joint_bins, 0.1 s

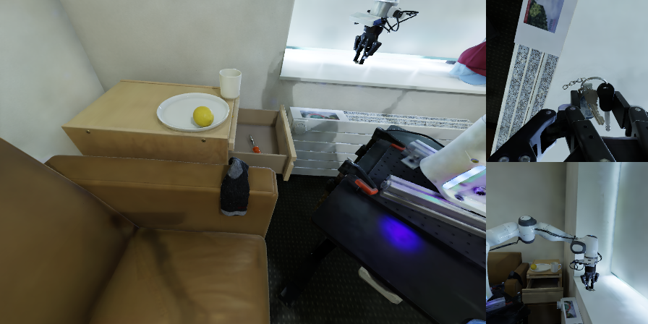R joints -2 68 -66 -85 64 111 39, 473 -517 156, 0 0 -100, 89 -46 0, 39. Camera 155 574 423, 48 -50 -72, -68 -73 6

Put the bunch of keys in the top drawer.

136 125 128 119 129 130 121 0
